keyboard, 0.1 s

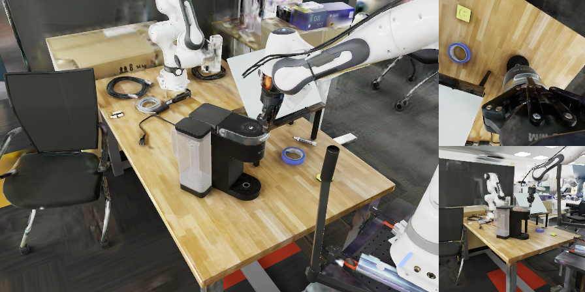R 163 691 1000, -6 100 2, -56 -1 -83, 0. Camera 1017, 0 61 79, 100 0 0

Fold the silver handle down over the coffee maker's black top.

> r5
